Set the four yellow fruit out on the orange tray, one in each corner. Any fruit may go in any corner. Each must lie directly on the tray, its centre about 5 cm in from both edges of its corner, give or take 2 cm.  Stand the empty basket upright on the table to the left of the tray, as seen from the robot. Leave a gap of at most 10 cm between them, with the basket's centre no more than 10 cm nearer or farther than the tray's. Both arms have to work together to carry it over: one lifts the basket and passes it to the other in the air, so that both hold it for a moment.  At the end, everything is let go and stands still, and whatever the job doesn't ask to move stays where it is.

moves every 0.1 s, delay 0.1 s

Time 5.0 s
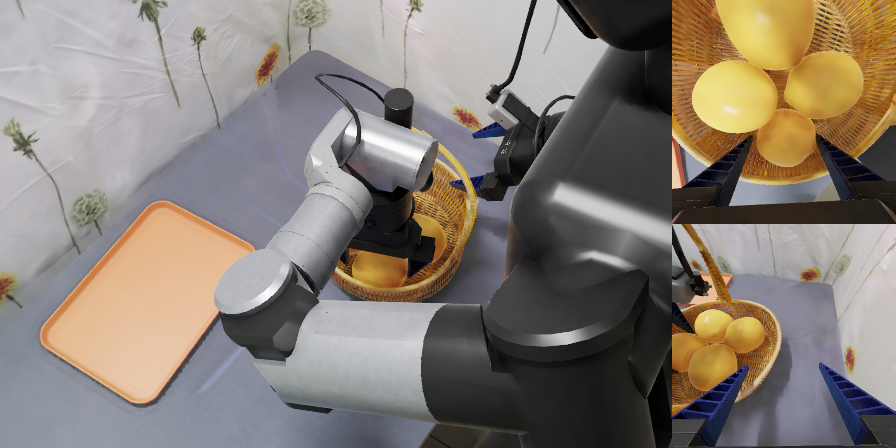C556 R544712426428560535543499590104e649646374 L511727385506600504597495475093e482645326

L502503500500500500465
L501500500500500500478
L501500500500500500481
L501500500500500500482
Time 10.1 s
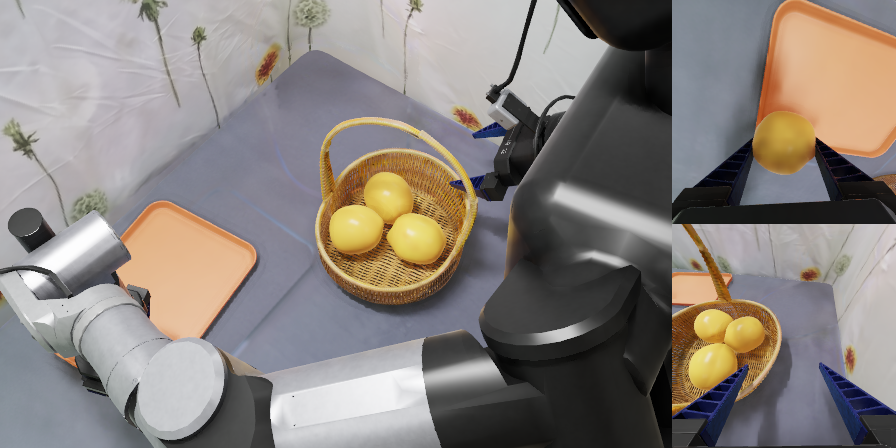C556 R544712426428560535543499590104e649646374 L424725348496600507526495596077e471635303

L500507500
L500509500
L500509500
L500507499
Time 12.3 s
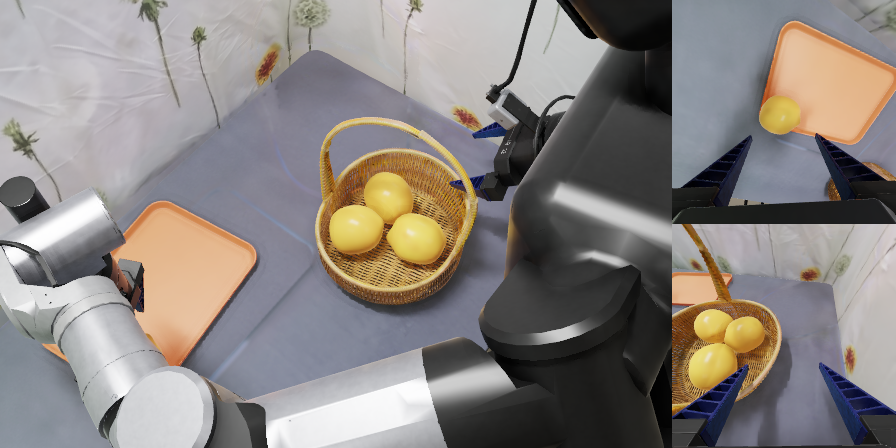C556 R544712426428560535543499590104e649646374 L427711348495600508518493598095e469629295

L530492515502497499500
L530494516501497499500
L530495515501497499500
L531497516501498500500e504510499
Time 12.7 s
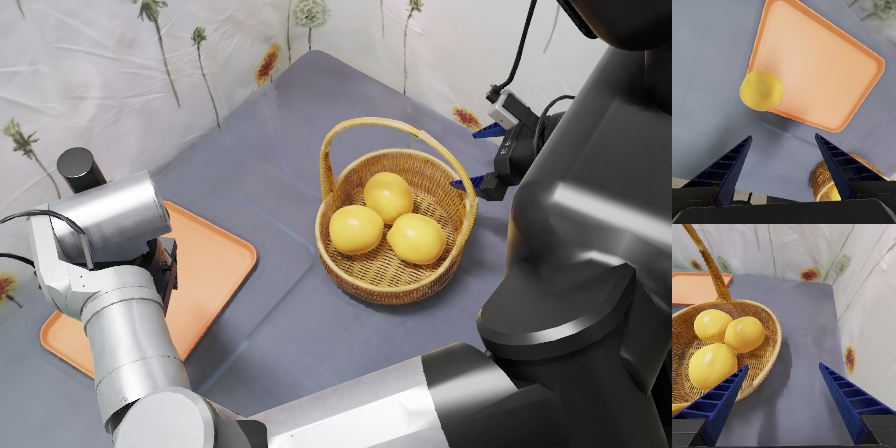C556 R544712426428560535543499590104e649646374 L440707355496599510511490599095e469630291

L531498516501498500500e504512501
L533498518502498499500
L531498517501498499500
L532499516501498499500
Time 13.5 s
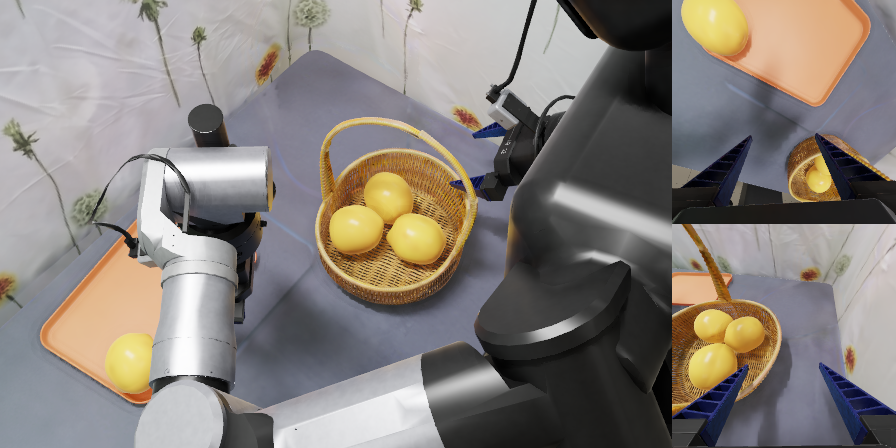C556 R544712426428560535543499590104e649646374 L465706368495599513501488599095e471636296

L532499517502498500500
L531500516501498501500
L532500517502498501500
L531499517502498500500
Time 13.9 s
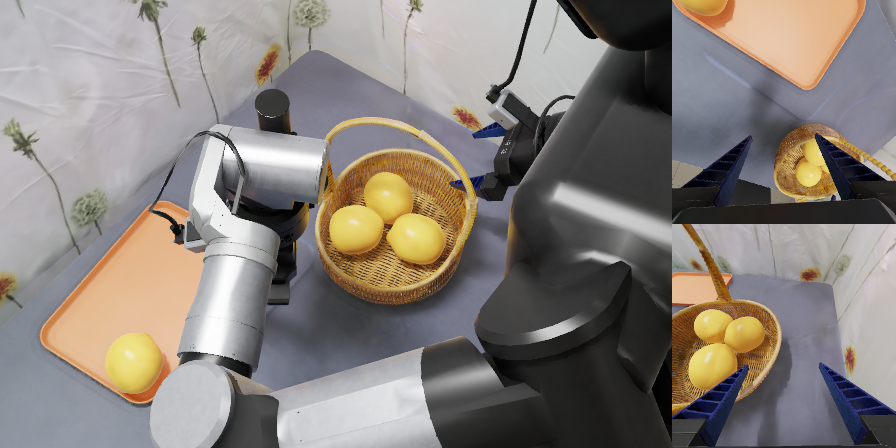C556 R544712426428560535543499590104e649646374 L477706375494599515497485599095e473640301

L531499516502498500500
L531499516503498501500
L532500515502498501500e503501517
L519500508e499495511
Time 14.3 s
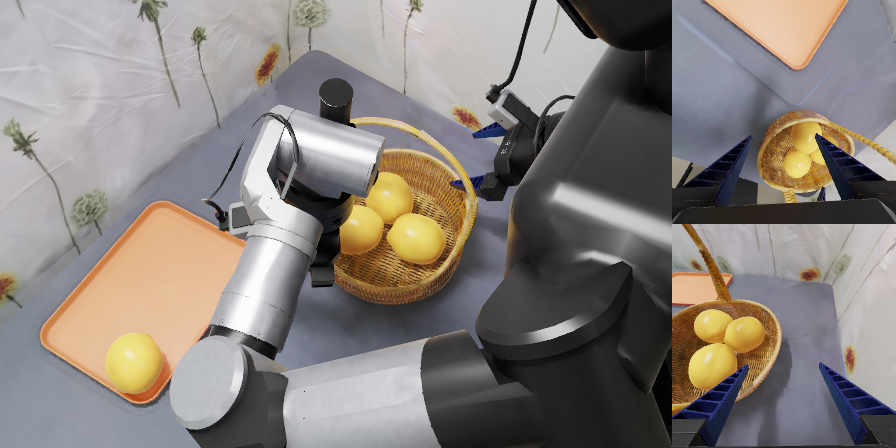C556 R544712426428560535543499590104e649646374 L490706382492598517492482598095e476644307

L515499508502500502500
L517500509502498502500
L521499509502500500500
L511499505e499495507
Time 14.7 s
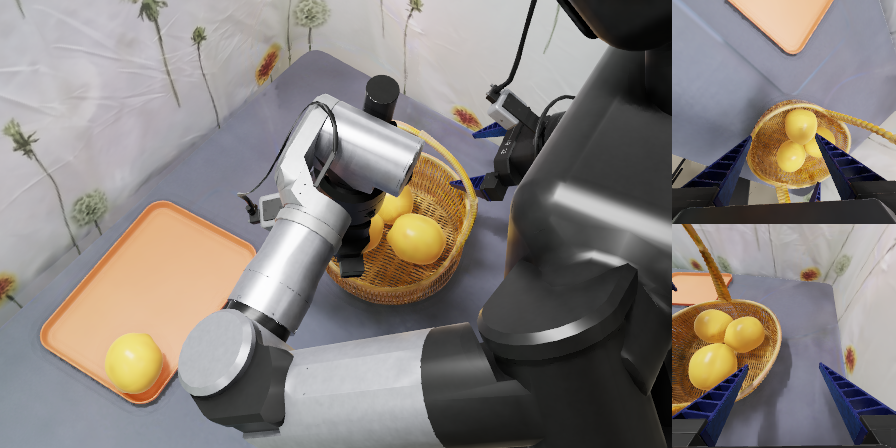C556 R544712426428560535543499590104e649646374 L497706386490598520490479597095e476644312

L509500504501499501500e497493507
L508499504
L510499504
L508499504501500500500
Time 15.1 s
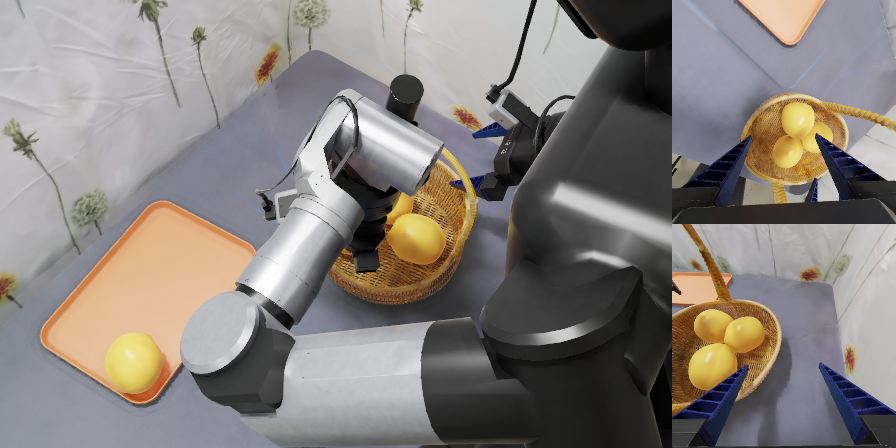C556 R544712426428560535543499590104e649646374 L501706388489597521489478597095e477643315

L507500503
L507500503501499500500e498493506
L507500503e497492507
L504499502
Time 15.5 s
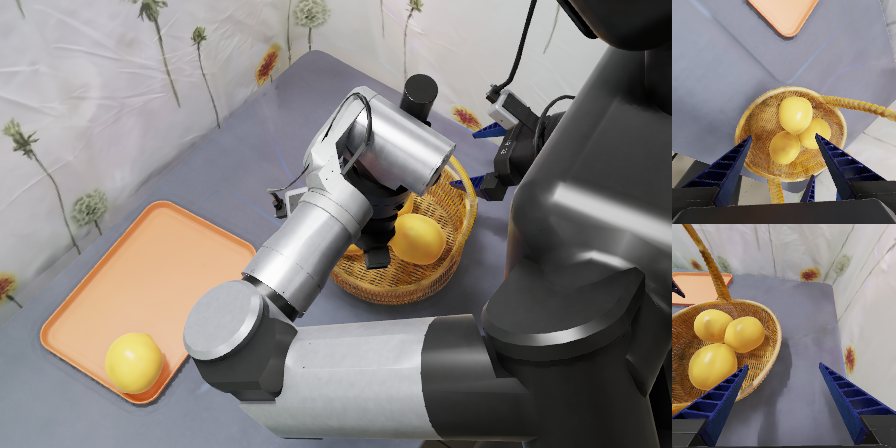C556 R544712426428560535543499590104e649646374 L504706390489597522488477596095e477642318

L503500501
hold
hold
hold
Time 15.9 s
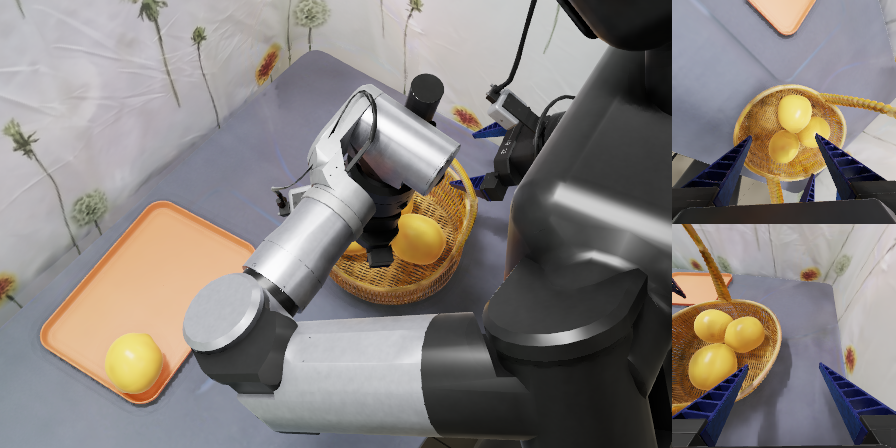C556 R544712426428560535543499590104e649646374 L505706390489597522488477596095e477641319

L497508507
L493517514501500501500
L490524516
L491526516
L494527514
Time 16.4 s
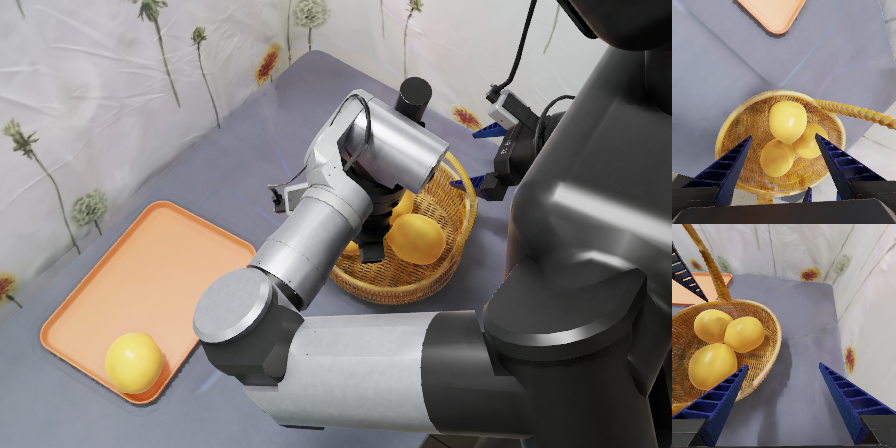C556 R544712426428560535543499590104e649646374 L502713396488596523489475596095e479643321

L497528511
L501524506
L502520503
L502517503
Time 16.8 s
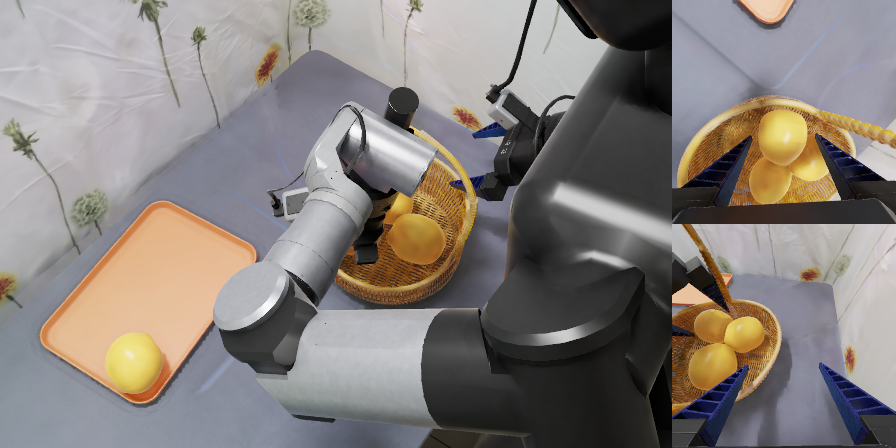C556 R544712426428560535543499590104e649646374 L501723401488596523488475596095e482647324

L502516502
L501509501499500500463
L501503499499500500463
L500500499500500500476
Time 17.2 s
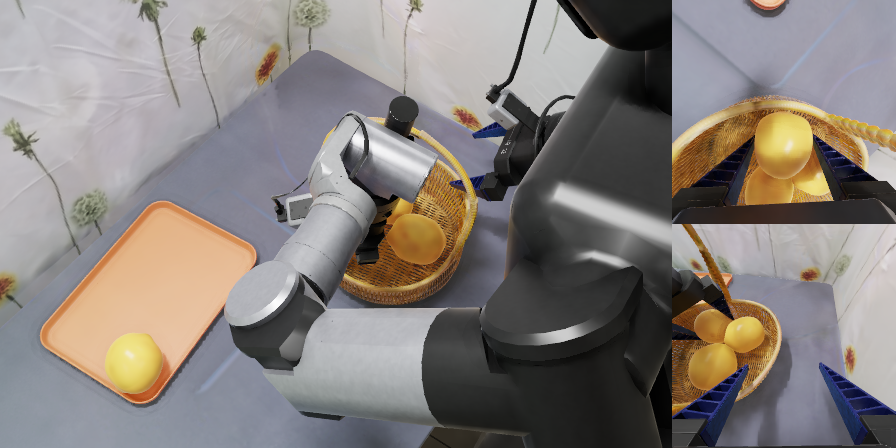C556 R544712426428560535543499590104e649646374 L502727402488597523488476596077e484648325

L500500499500500500486
L500500499500500500487
L500501499500500500488
L500501499500500500488
L498491497
L497481494
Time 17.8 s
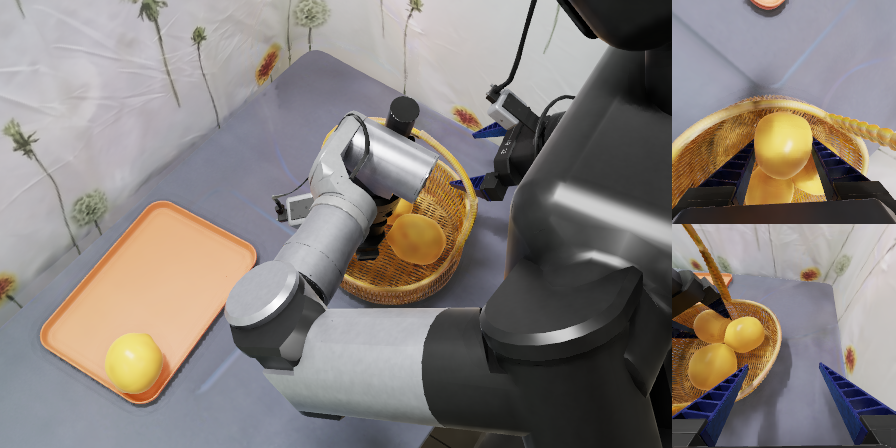C556 R544712426428560535543499590104e649646374 L502727401488597522488476596071e484648325

L497471493e493496492
L500468491e493496490
L505469486
L508470483
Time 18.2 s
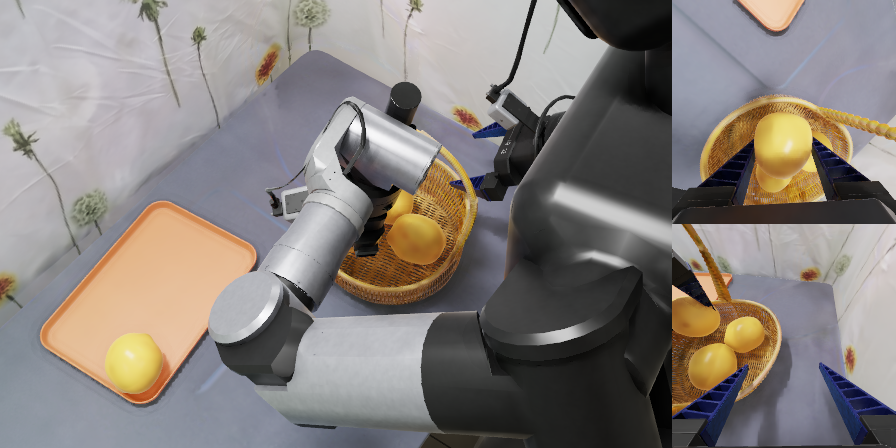C556 R544712426428560535543499590104e649646374 L501716396488597522488477596070e481646321

L509473484
L509476486
L505486493
L502494500
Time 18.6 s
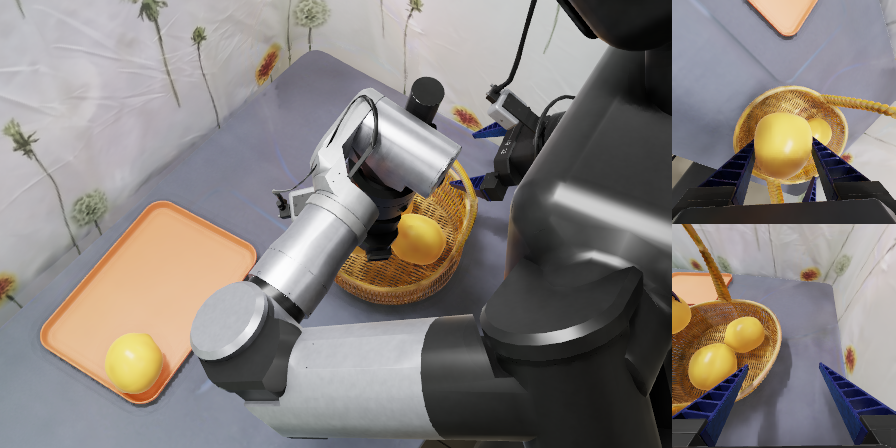C556 R544712426428560535543499590104e649646374 L505707390488597522488476596070e478644318

hold
hold
L488496502501501499490
L476493503502503499490
L466493504502503500490
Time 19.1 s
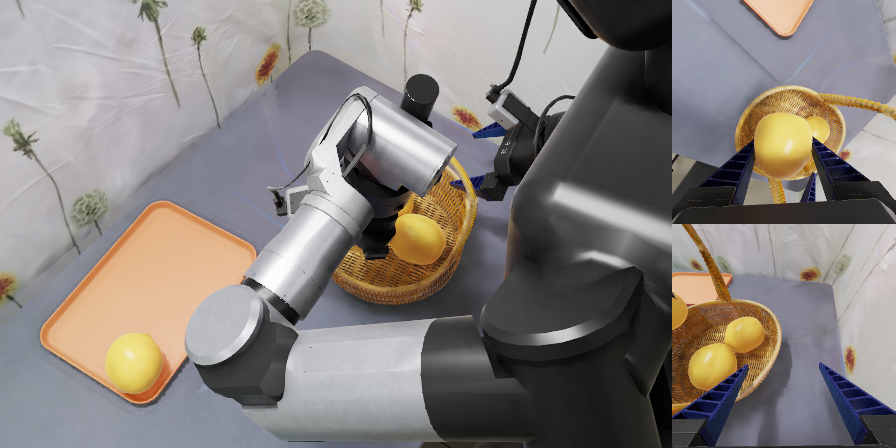C556 R544712426428560535543499590104e649646374 L502705390489597523490476596070e477642316

L466494504501503499490
L464497504501503499490
L464499504501503499490
L465502504
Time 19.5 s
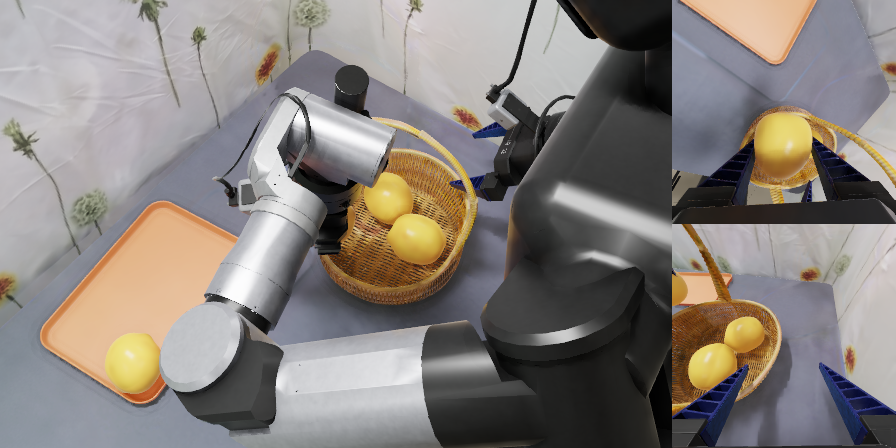C556 R544712426428560535543499590104e649646374 L489703391492596525496474597070e473638311

L464503504500501500490
L465506504500502500490
L464507504500502500490
L465509503500502500490
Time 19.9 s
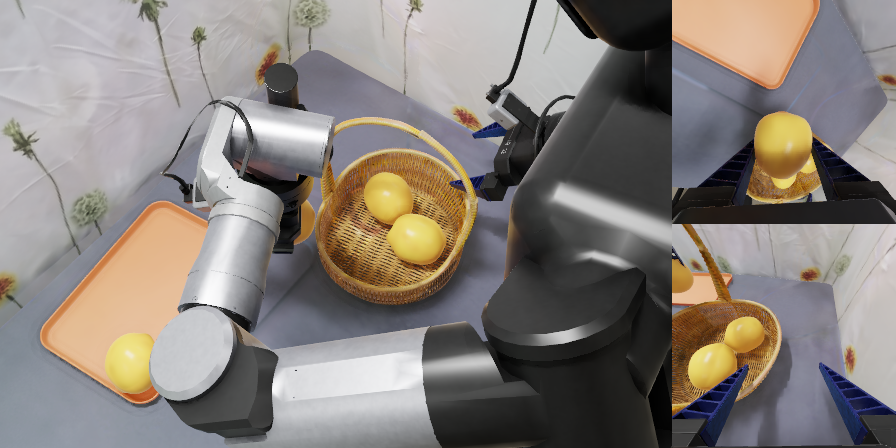C556 R544712426428560535543499590104e649646374 L475705392494596526500474597070e472636310

L465511503
L468514502499501500490
L470515503
L472519503500501501490
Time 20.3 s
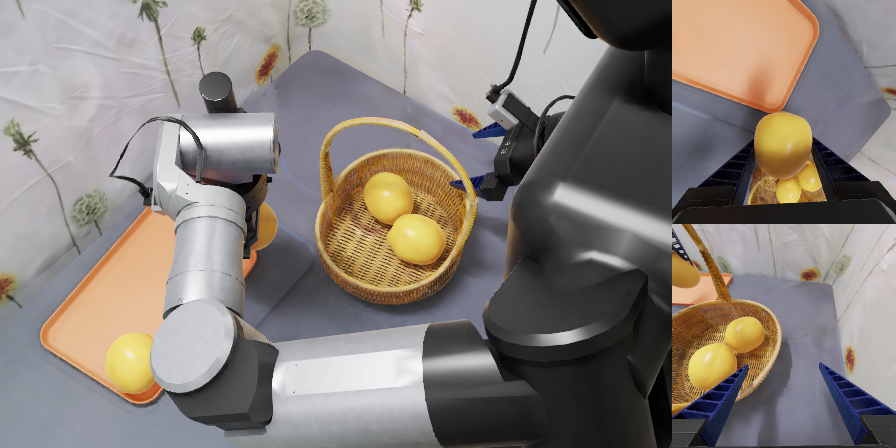C556 R544712426428560535543499590104e649646374 L461711393495597525504475597070e472636311

L475521501e507509511
L486514500
L492514500499499501490
L493517502
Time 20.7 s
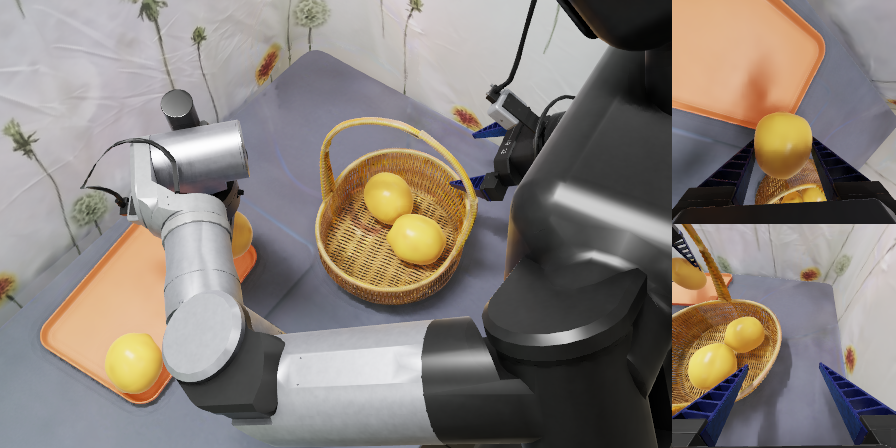C556 R544712426428560535543499590104e649646374 L453717393493597525505475597070e474638315

L495516500
L496513499
L498512500500500501490
L500511500
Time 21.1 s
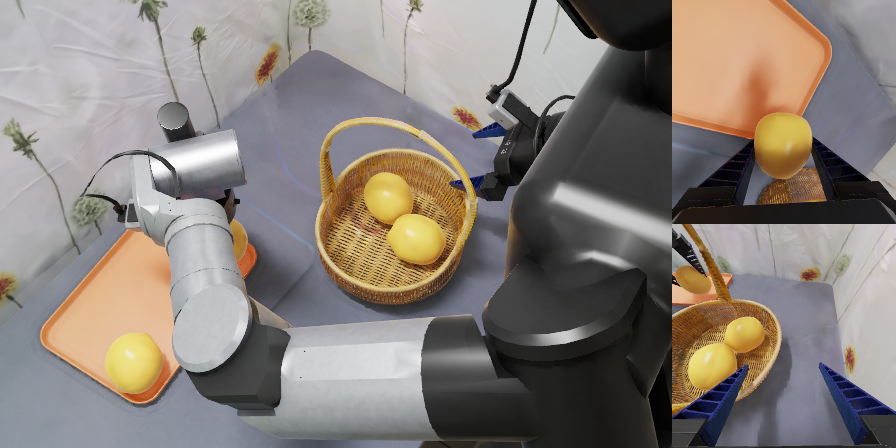C556 R544712426428560535543499590104e649646374 L451723394492597525505476597070e475640317

L500507499
L500506500
L500507501
L501509500
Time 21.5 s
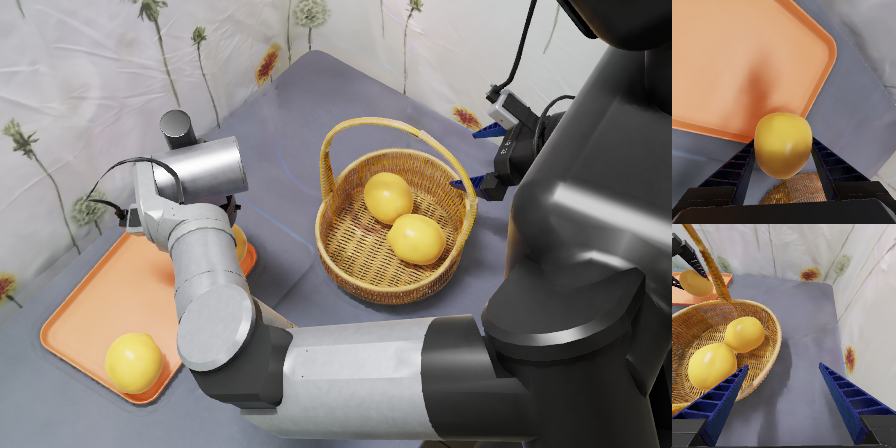C556 R544712426428560535543499590104e649646374 L450726394492597525505476597070e476641317

L501509500
L501506500
L501503500
hold
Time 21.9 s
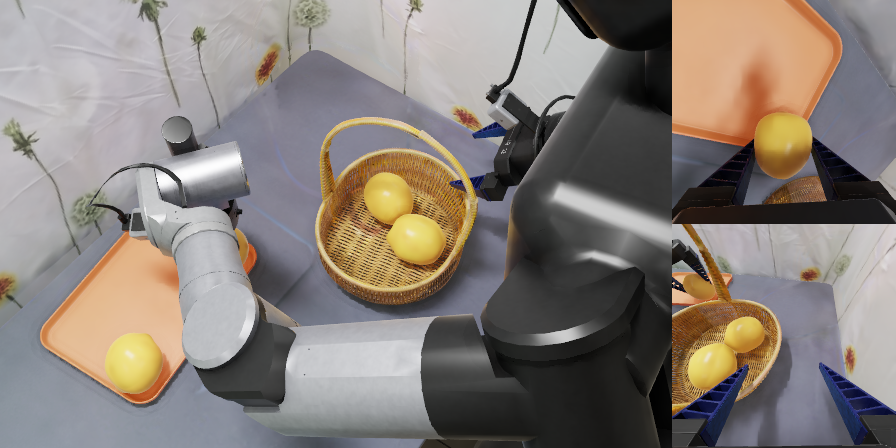C556 R544712426428560535543499590104e649646374 L450728394492597525505476597070e477642318

hold
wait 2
L500501500500500500526
L500500500500500500526
L500500500500500500517
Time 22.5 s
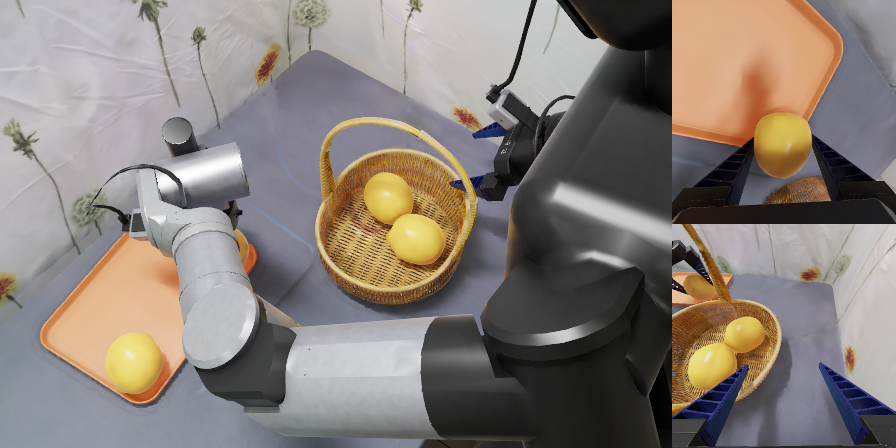C556 R544712426428560535543499590104e649646374 L450728394492597525505476597085e477642318

hold
hold
hold
hold
L501487497
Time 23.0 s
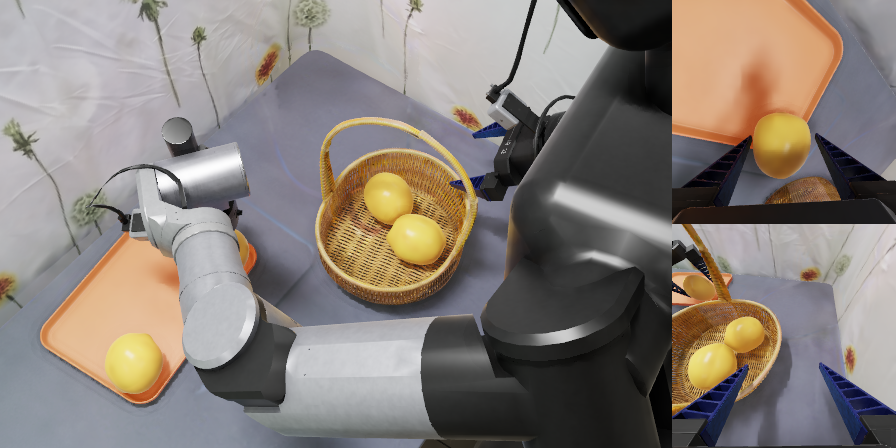C556 R544712426428560535543499590104e649646374 L450728394492597525505476597094e477642317

L501474493
L501460491501502500500
L503452491501504501500
L511459497504511502500
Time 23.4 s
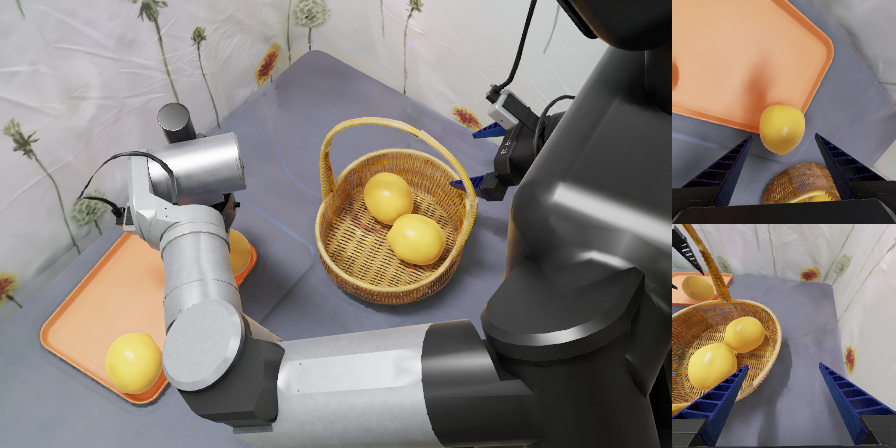C556 R544712426428560535543499590104e649646374 L451717390493597524507476597094e473638312

L520469502507517502500
L528480504508517503500
L530484507510516504500
L534489508510516504500e504510480
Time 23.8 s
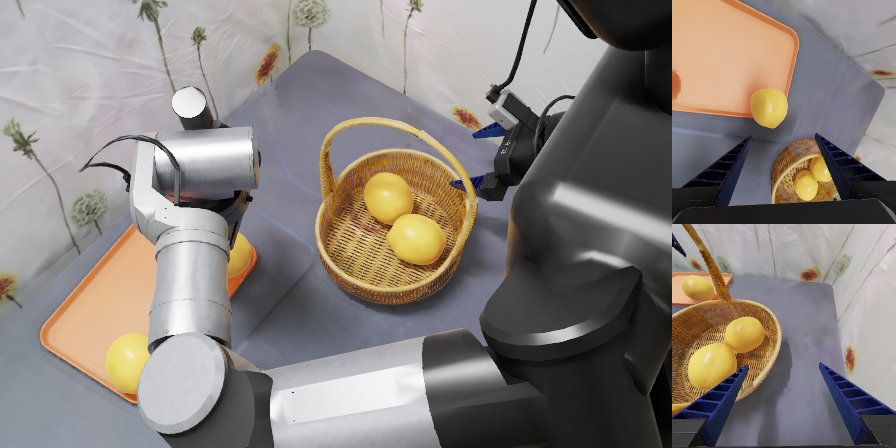C556 R544712426428560535543499590104e649646374 L460705391495593535529467590094e471635303

L532491508510514504500e505512482
L535493509511513504500
L533494509511513505500
L535497509510513506500
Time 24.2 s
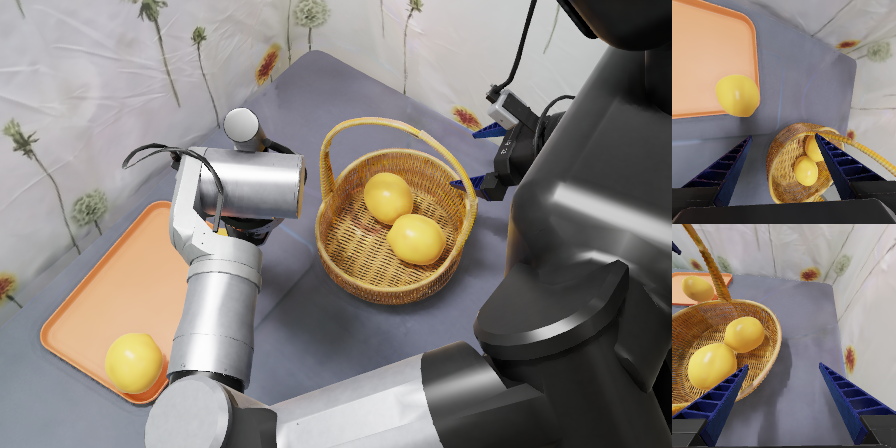C556 R544712426428560535543499590104e649646374 L473702395498586550549457576094e473639296

L534499510510512506500
L536500510510512506500
L536501510511512506500
L537502511511512506500
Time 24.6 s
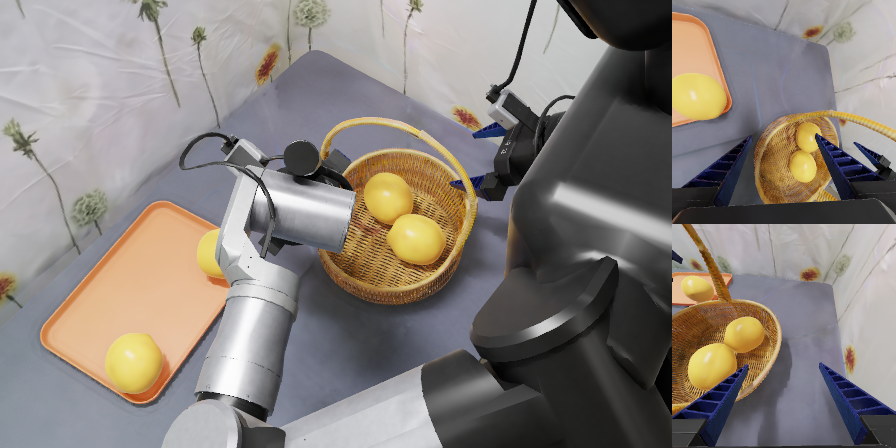C556 R544712426428560535543499590104e649646374 L486701400499577564565452559094e476644292

L535503510510510507500
L523502506506506504500e512515497
L520503505505506503500e512514497
L518503508507506505500
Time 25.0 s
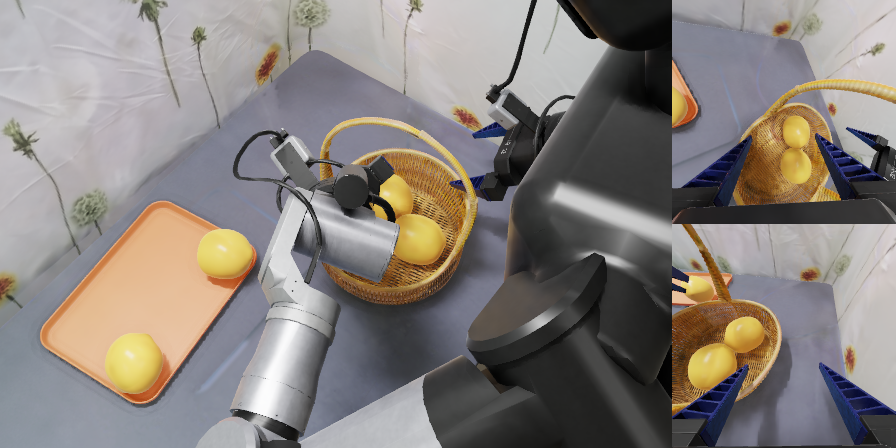C556 R544712426428560535543499590104e649646374 L498702404501569573576452544094e481651290

L521504507506505504500
L514503503503503502500
L512501503503503502500
L510502504504503503500
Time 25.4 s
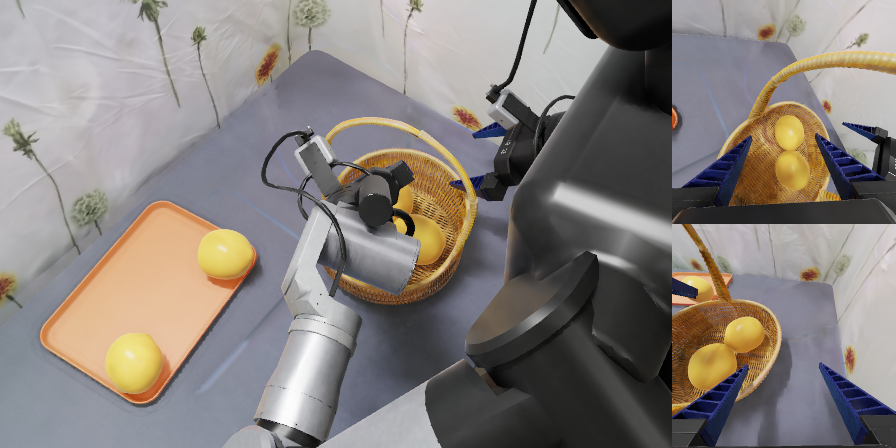C556 R544712426428560535543499590104e649646374 L504703407502563577581454535094e485655290

L511503503503503502500
L508503502502502501500
L507502502502502501500
L507502502502502502500
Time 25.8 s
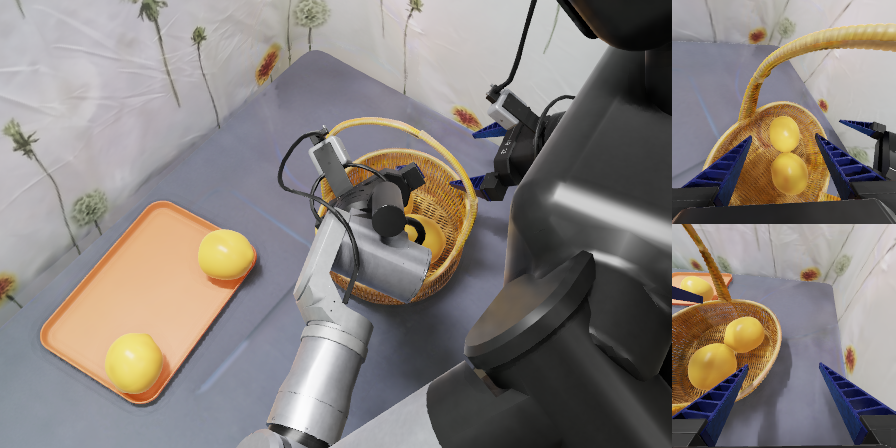C556 R544712426428560535543499590104e649646374 L507704408503560580584455530094e487657289

L507503502502502502500
L506503502
L502502501
hold
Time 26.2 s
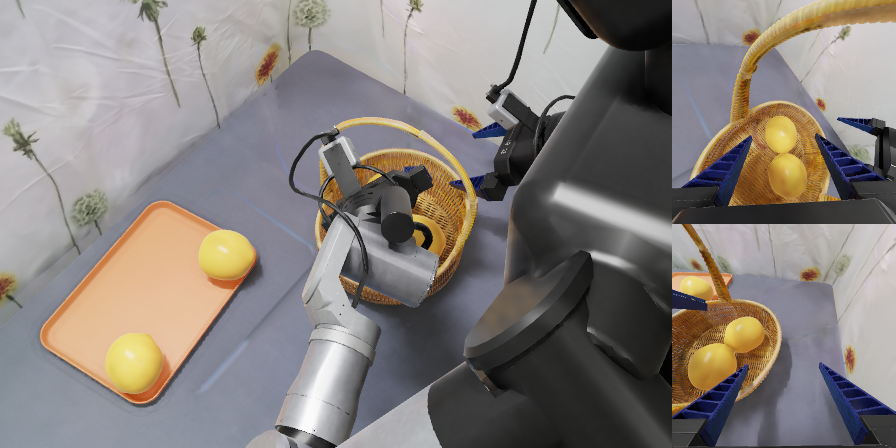C556 R544712426428560535543499590104e649646374 L510704409504558581586456527094e488659289

hold
hold
hold
hold
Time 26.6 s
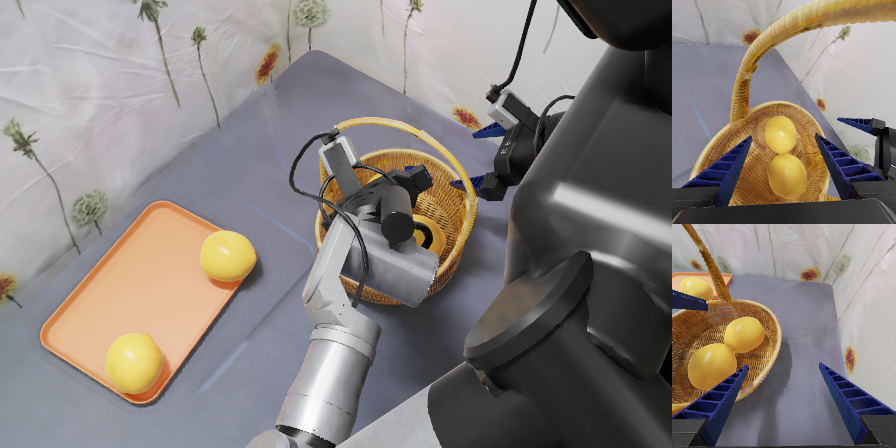C556 R544712426428560535543499590104e649646374 L510704409504558581586456527094e488659289

hold
L502511502501501501500
L503522505
L506529507
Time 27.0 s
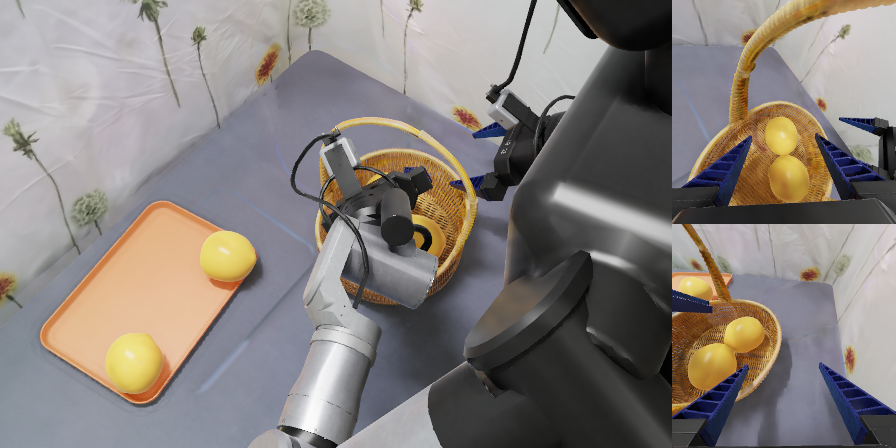C556 R544712426428560535543499590104e649646374 L510707410504557582586457526094e489660290

L507528510
L508527512
L508526512
L507522510
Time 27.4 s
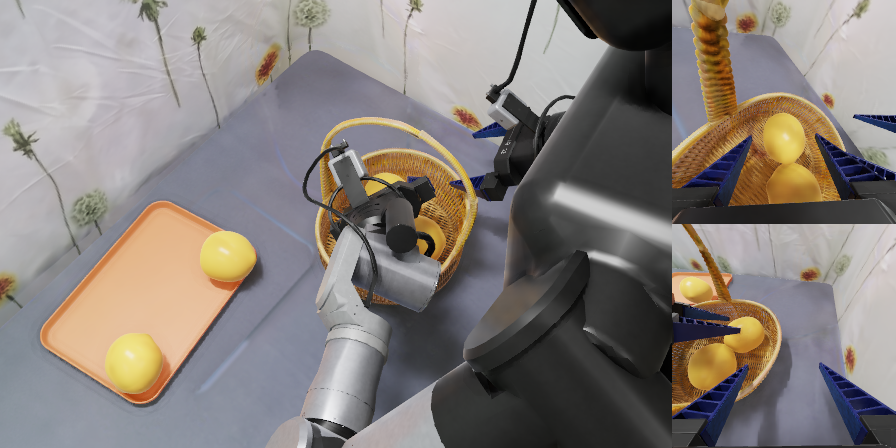C556 R544712426428560535543499590104e649646374 L513718415504557582586457526094e494664294

L506518508
L505515507
L505514506e512507506
L503508503500500500463
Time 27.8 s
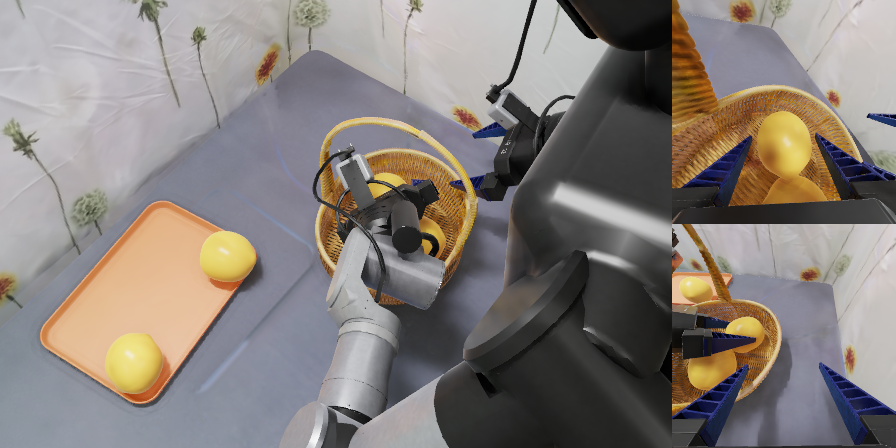C556 R544712426428560535543499590104e649646374 L515725418504557582587457526094e498667298

L501502500500499499463
L500499500500499500477
L500500500500500500488
L500499500501500500490
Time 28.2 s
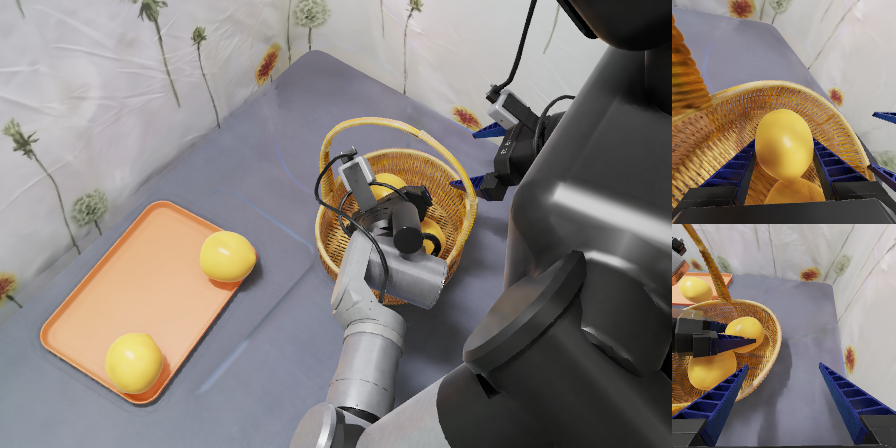C556 R544712426428560535543499590104e649646374 L516727419504558582586457526069e501668299

L500499500501500500490
L500500500500500500490
L497492495
L493483491
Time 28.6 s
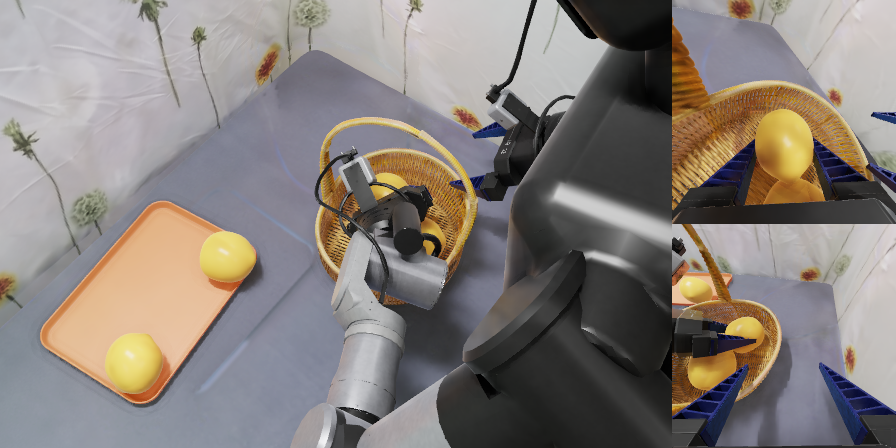C556 R544712426428560535543499590104e649646374 L516726418504557582586457526068e500668298

L491474489
L491469488
L492467488
L492467488
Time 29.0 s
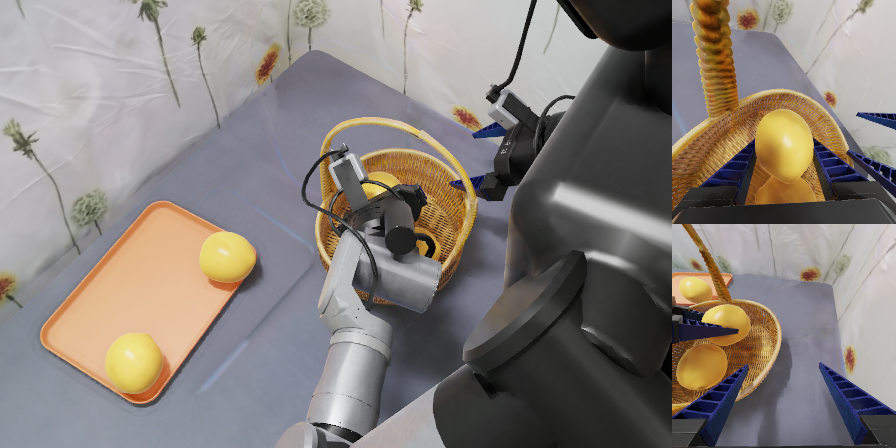C556 R544712426428560535543499590104e649646374 L512717413504558581586457527068e495664293

L495467491
L496469492
L499480497
L500492500
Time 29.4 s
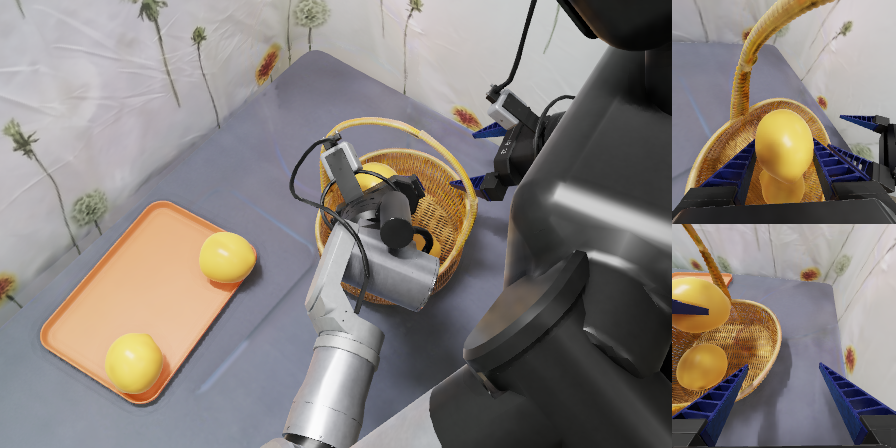C556 R544712426428560535543499590104e649646374 L510705408504558582586457526068e490660288

L501498501
hold
hold
hold
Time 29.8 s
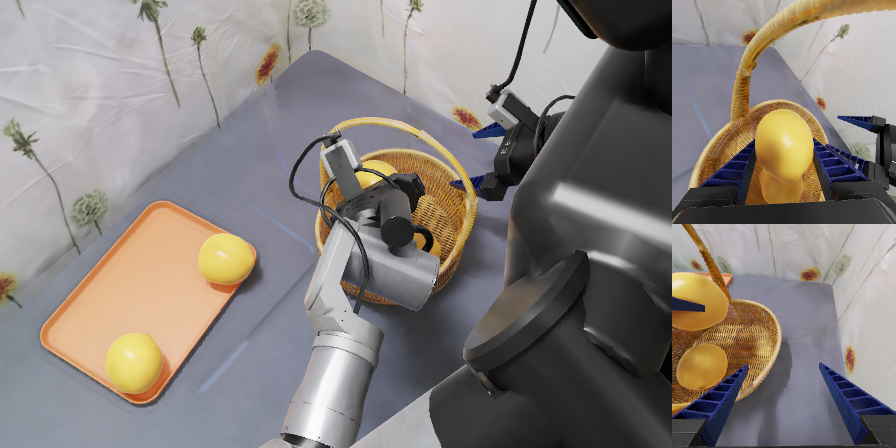C556 R544712426428560535543499590104e649646374 L510705408504557582586457526068e490660288

hold
hold
L490497494499497499490
L480496487497494497490
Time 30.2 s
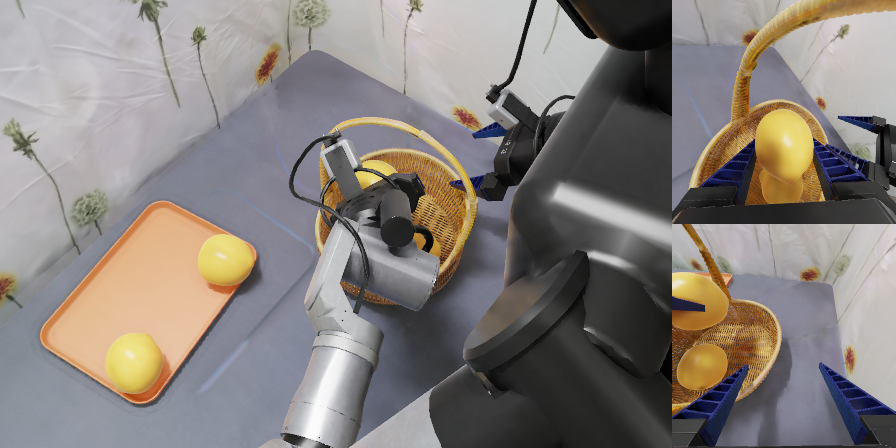C556 R544712426428560535543499590104e649646374 L509704408503557582586457527068e489659287

L472497483495493498490
L471496483495492498490
L469494486496491498490
L468495489497492499490
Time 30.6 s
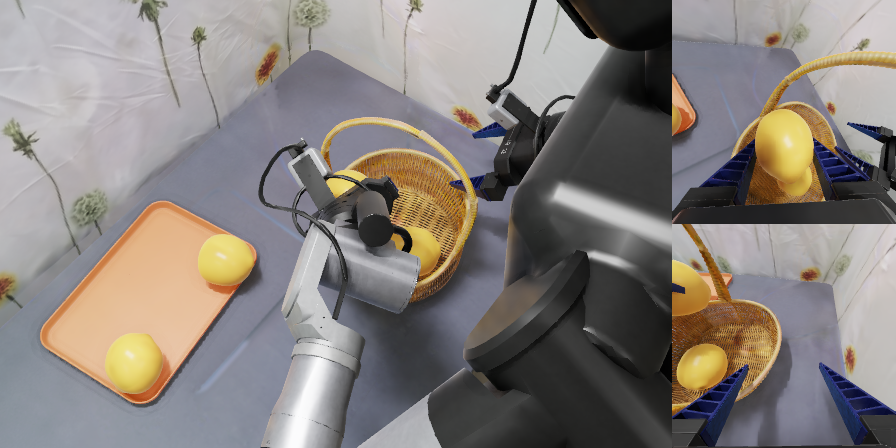C556 R544712426428560535543499590104e649646374 L498703402497562578581455539068e486655283

L467496492497492500490
L465497493497490500490
L464498495498490500490e500500499
L464499497498491500490
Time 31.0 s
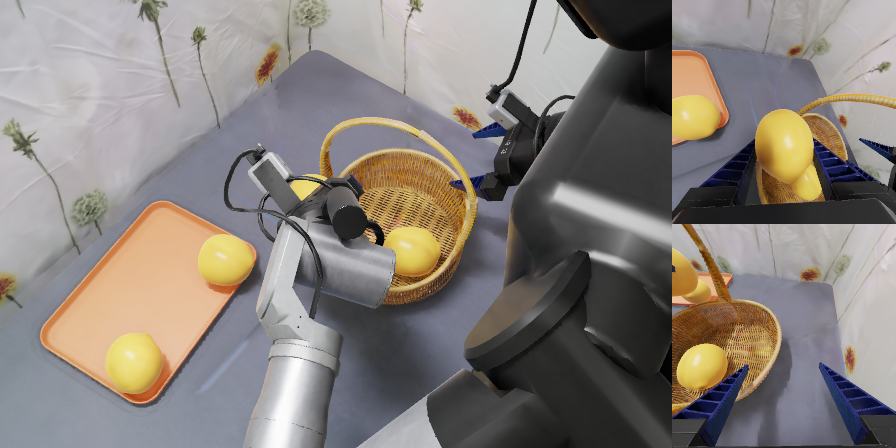C556 R544712426428560535543499590104e649646374 L485700399488565575574456551068e484652282

L465500499498490500490
L465500501498490501490
L465501503499491501490
L465502504500491502490
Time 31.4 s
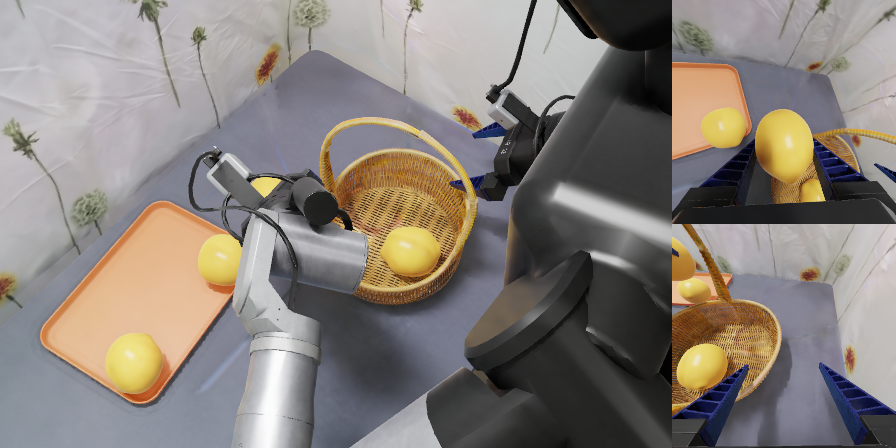C556 R544712426428560535543499590104e649646374 L471700399477567571567458561068e484653284

L465503505500490502490
L466504506500490501490
L466506506500491502490
L466508507500491502490e506509516
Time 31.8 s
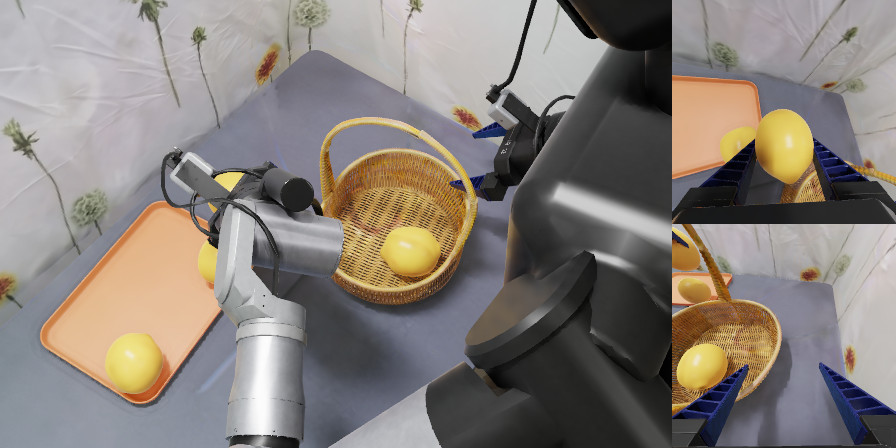C556 R544712426428560535543499590104e649646374 L456701401466566567559459570068e484654289

L468510508501491501490e507511517
L468511507501491501490
L468514507501491502490
L469514508502491502490
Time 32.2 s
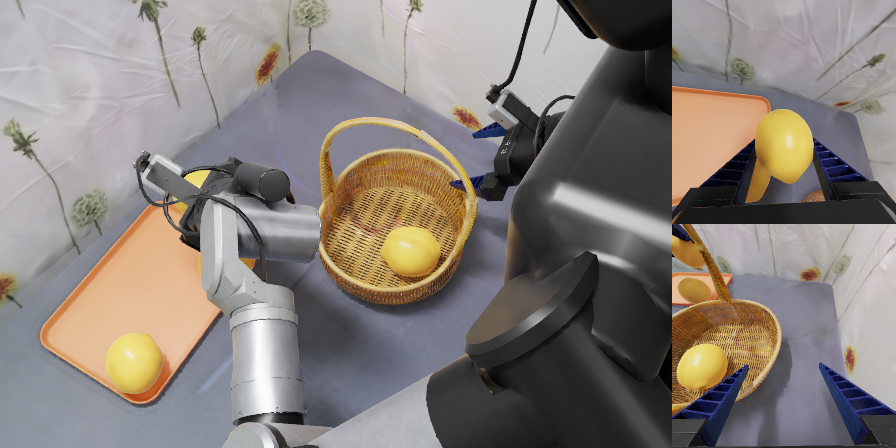C556 R544712426428560535543499590104e649646374 L443705405456564563551459576068e486657296

L471518507502492502490
L471519507501492502490
L474522506501492501490
L476522505502493501490
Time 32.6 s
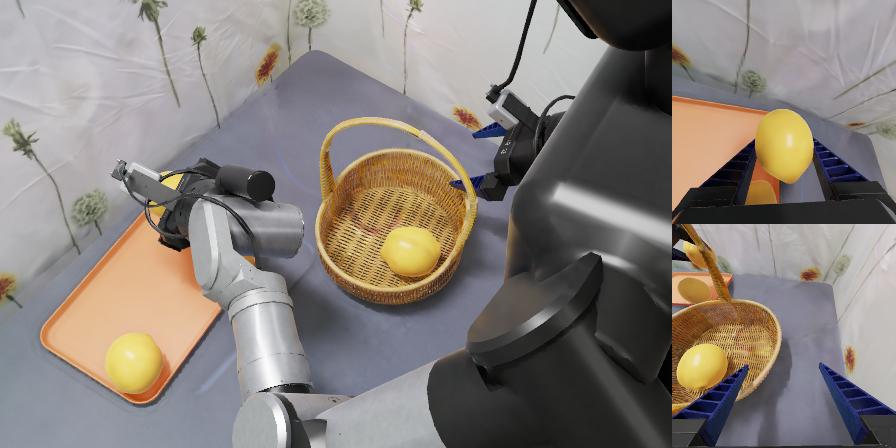C556 R544712426428560535543499590104e649646374 L431712408447560560543458580068e488660304

L485516501501495501490
L488514500500496501490
L489515502501497500490
L490516501500497500490
